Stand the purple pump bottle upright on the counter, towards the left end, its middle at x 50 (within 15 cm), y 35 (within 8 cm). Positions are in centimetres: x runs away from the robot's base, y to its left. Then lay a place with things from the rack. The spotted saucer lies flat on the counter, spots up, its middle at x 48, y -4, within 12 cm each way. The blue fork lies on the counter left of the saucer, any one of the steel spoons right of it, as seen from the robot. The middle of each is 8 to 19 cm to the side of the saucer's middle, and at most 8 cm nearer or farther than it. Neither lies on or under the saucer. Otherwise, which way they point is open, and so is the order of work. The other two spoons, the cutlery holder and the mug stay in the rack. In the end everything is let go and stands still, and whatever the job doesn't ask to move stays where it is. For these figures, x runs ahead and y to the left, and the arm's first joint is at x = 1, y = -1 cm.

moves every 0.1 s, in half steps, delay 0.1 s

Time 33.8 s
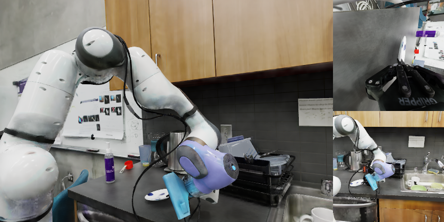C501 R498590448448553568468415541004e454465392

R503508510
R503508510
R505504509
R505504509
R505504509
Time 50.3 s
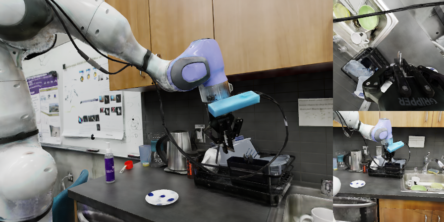C501 R547540411521596518404524486018e423451363

R452552516523532517490
R460544514521528513490
R457550513521530513490
R455554514522532515490
R462546510520530511490
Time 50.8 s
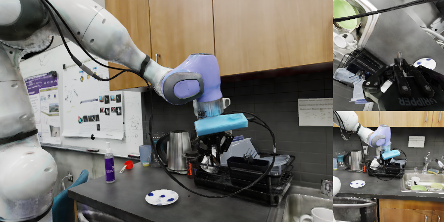C501 R537550415512595527401512502018e422451362

R459550512521532513490
R456552512522534515490
R462544510520530514490
R459550510521530516490
R457552513522532518490
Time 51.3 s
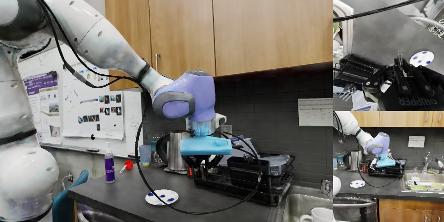C501 R527561419505592538402499517018e422451360

R464546509520530514490
R461552509520530514490
R459556510520530514490
R467550507516526512490
R479560503512522509490
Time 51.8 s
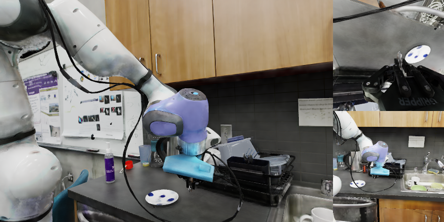C501 R518570422501588548406484531018e422451360

R492566502510518506490
R500570500506516503490
R507570496501512502490
R514554492497508499490
R522546490496506498490
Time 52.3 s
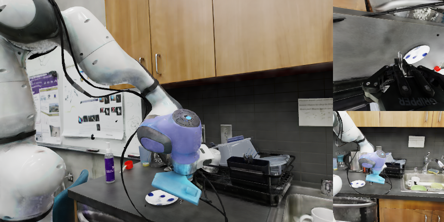C501 R511581426499582557412473538018e427451364

R525540488495506496490
R530536487494504494490
R532532488494504494490
R535530489494504494490
R535528489494504494490
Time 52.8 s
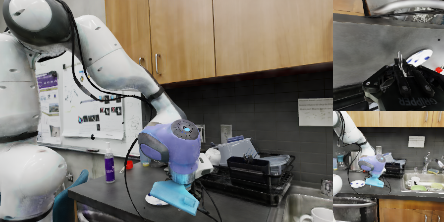C501 R510587427499582558412471539018e430452369

R535528489493502495490
R535526489493502495490
R532520488493502495490
R531514489495502496490
R530508487495502496490
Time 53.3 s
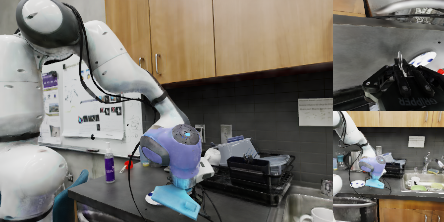C501 R511591427499582557412472539018e433453373

R530506487495504496490
R528504488495504496490
R528504488495504496490
R525506490
R517506493
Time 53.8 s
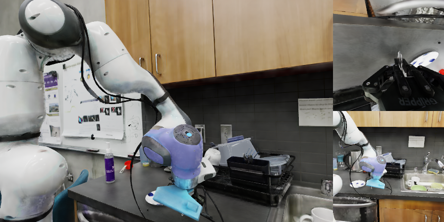C501 R513591426501583556413473540018e434453374

R510506497
R503502498
hold
hold
hold
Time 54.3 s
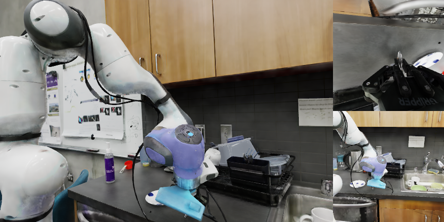C501 R515592425502584555413475542018e435453375

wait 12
R496502498
R496502498
R496502498
R496502498
R497500499500500500514
R499500498500500500514
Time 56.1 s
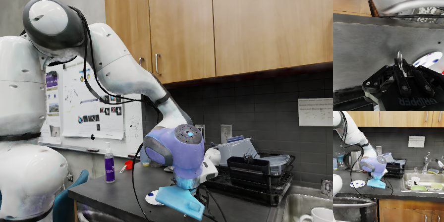C501 R514592425502584555413475541018e435453375

R500500500500500500514
R500500500500500500507
hold
hold
hold
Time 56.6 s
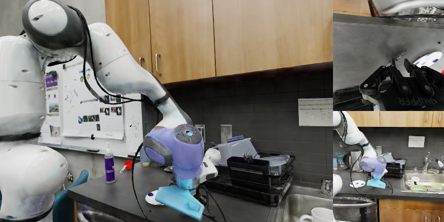C501 R514591426502583555413475541032e434453375

hold
hold
hold
hold
R501484490
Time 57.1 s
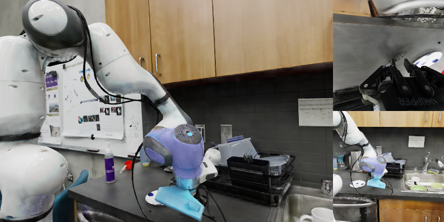C501 R514591425502583555413475541032e434453374

R500466479
R503434473496494498500
R505406472494492494500
R509382483487484489500
R513368495482476485500
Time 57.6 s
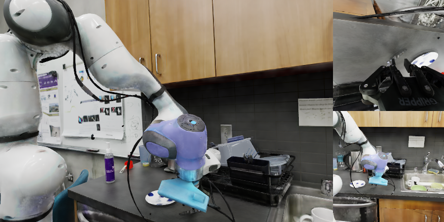C501 R516584421501586551410479538032e430452368

R517382509477472483495
R522402515474470483495
R533428518470468485495
R542448520466468485500
R547460521464468486500
